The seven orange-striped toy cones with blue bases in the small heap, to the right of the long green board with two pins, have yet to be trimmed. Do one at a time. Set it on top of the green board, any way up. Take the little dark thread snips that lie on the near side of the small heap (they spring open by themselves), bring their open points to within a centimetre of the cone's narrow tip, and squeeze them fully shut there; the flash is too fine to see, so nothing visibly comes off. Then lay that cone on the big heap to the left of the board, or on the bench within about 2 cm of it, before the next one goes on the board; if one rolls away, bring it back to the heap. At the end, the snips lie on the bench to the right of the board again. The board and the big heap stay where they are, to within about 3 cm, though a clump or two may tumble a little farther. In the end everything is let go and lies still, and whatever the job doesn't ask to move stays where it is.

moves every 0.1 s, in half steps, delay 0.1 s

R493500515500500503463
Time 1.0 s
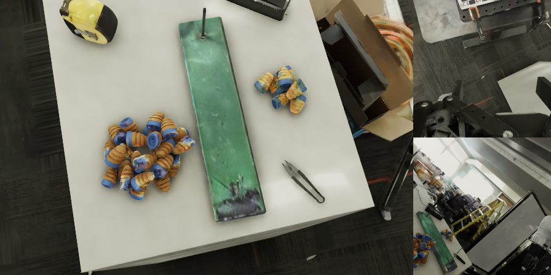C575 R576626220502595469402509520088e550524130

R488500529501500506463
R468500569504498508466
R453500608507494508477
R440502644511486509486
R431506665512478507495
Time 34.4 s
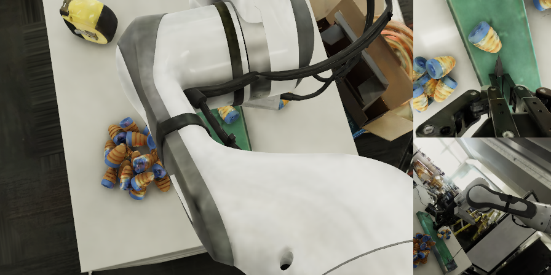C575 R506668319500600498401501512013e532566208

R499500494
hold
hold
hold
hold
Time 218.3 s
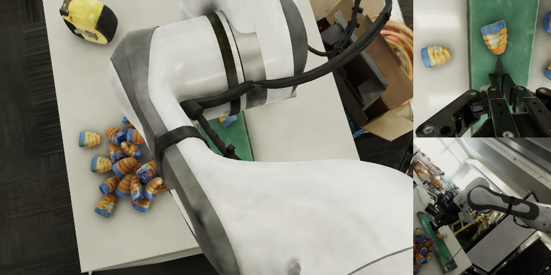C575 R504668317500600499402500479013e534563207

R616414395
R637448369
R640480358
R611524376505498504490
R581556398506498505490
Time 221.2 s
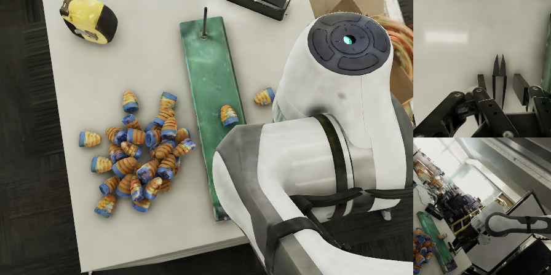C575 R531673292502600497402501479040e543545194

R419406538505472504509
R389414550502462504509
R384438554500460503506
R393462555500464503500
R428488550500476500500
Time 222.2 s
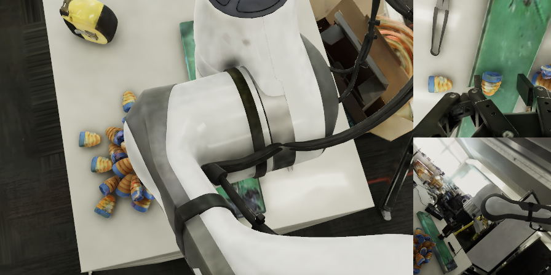C575 R507665302500600499411499455048e537549197

R504508518
R504506518
R502500520
R501496521
R503490522506498499500
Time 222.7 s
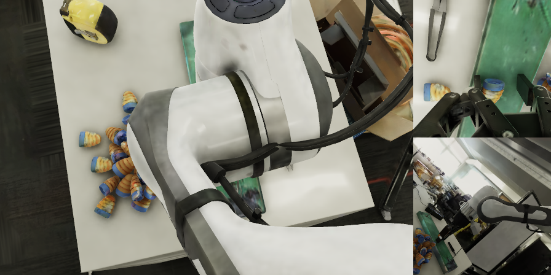C575 R507669301500600497411499455048e537551199

R503488522506498499500
R503488522506498499500
R501488521
R501490518
R500492513
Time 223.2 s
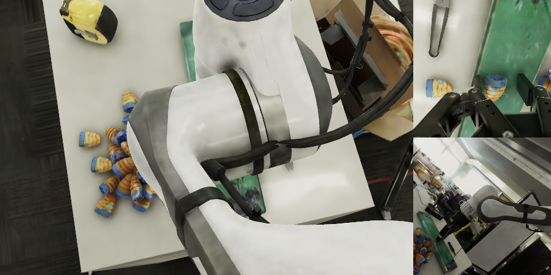C575 R508668303501600498411500454048e537552199

R501496506
hold
hold
hold
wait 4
R498500499500500500460
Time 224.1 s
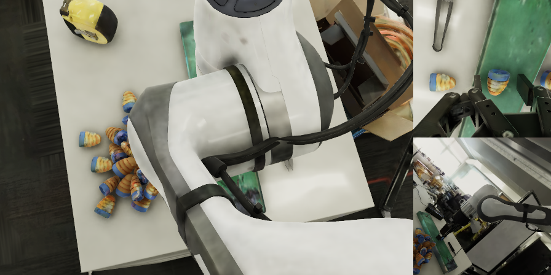C575 R508668304501600499411500454048e537552200

R497500500500500500460
R497500500500500500461
R497498500500500500470
R497484500500500500479
R497470500500500500480
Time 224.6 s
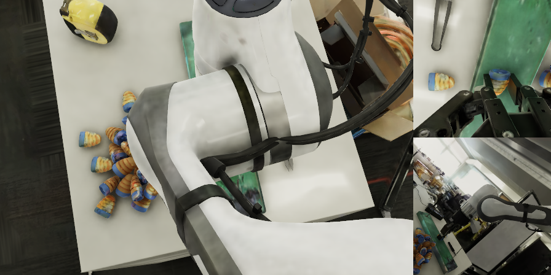C575 R507668304500600499411500454026e537552199

R470442502500502500480
R443416501500506500490
R398416496497512500490
R363428493496518499490
R337454494494520498490
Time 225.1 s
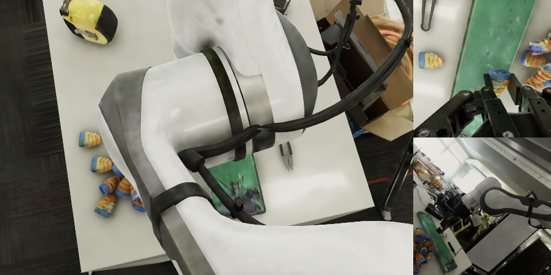C575 R498659306499600502411500455026e535552199

R326478498494522498490
R327506506494524498490
R332528513495524496490
R364556517495520496490
R394578518497516495490
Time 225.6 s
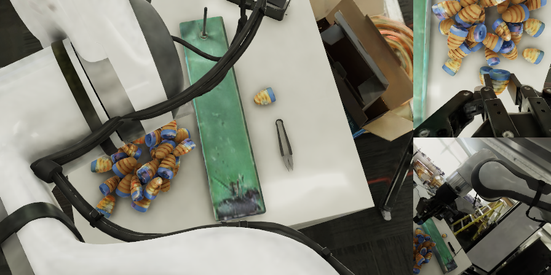C575 R463656305498600501407498464026e522560202

R441576517497512495490
R476566514497510495490
R502550507498508493490
R513538500499506494490
R514528496499506494490
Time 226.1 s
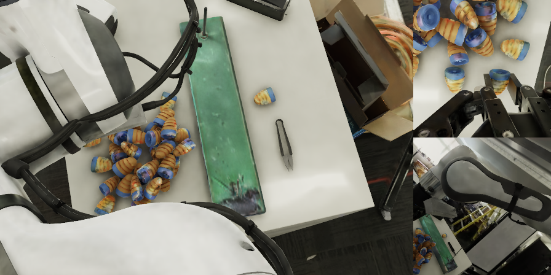C575 R456669306498600499406498467026e516571206

R511522493501506496490
R509518492501506496490
R508514493501506496490
R506512492501504496490
R506510492501504496490
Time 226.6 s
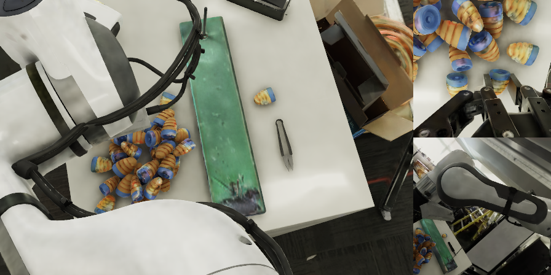C575 R457672306498600499405498468026e516573207

R506508492501504496490
R506506492501504496490
R506504492501504496490
R506504492501504496490
R506504492
R506504492
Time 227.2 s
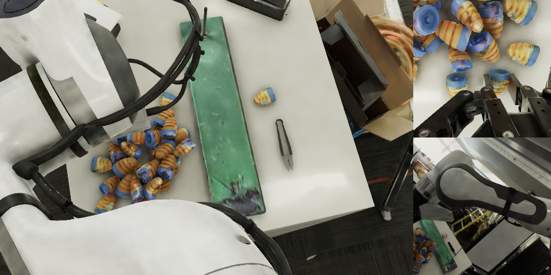C575 R457673306499600499405499469026e516573207

R506504492
R506504492
R506504492
R506504492
R506504492
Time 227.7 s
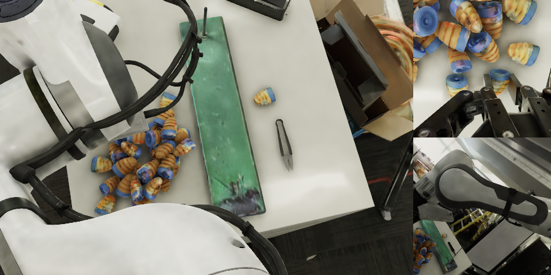C575 R457673306500600500405500469026e515572207

R506504492
R506504492
R502498497
R500494500
R500492500498500499514
R500492500498500499513
R497476510498500499513
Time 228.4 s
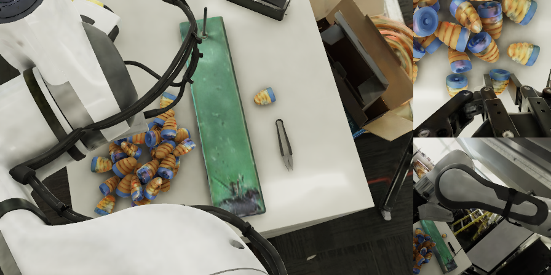C575 R457673306500600500405500469033e516572206

R491460521498500499506
R518426522498486499500
R547398522498470499500
R599402517496434499505
R643410513494404501505
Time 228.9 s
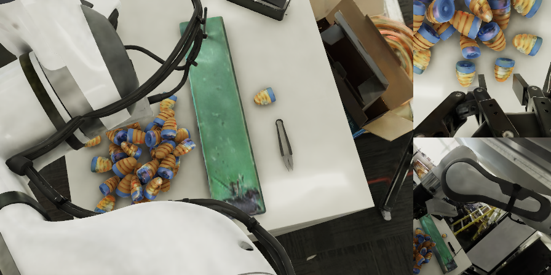C575 R460666310501600502407501462039e517571206

R673436504493384499500
R683460494492374501500
R680474489493368502500
R671480490495364503500
R664486492498366503500
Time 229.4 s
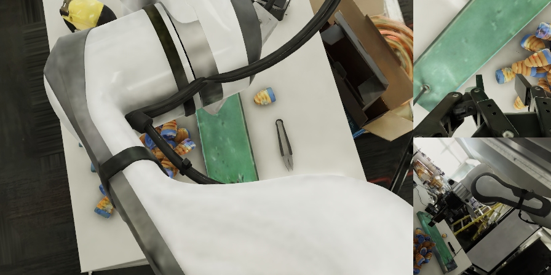C575 R497659314502600499461500408044e535561206

R661490497499368504500
R634508499501398506500
R608526501501426506500
R560534501502456504500
R522532502502474504500
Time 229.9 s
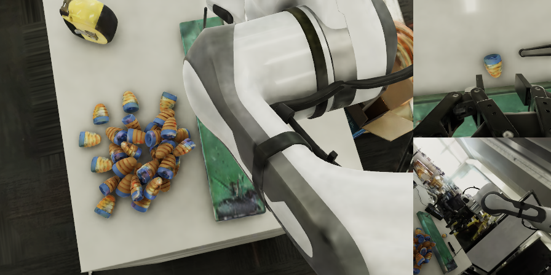C575 R525664313502600498517498402044e548557205

R492516507503486505500
R484502510503490505500
R486490514503492505500
R489486517503494505500
R491484518503494505500
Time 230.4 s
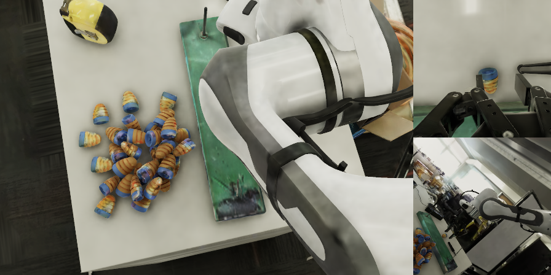C575 R525668312502600498521498402044e549557205

R492484517502494504500
R493486515502496504500
R497488513
R500492510
R501498506
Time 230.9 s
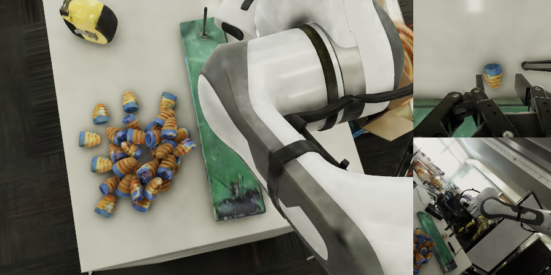C575 R524666314501600500524500403044e550557205

hold
R498504499
R497506498
R498504496
hold
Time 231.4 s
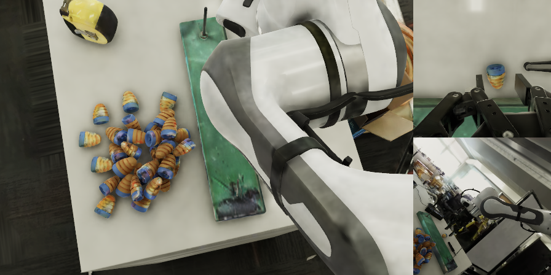C575 R524666314500600500524500403044e550558205

hold
hold
hold
hold
hold
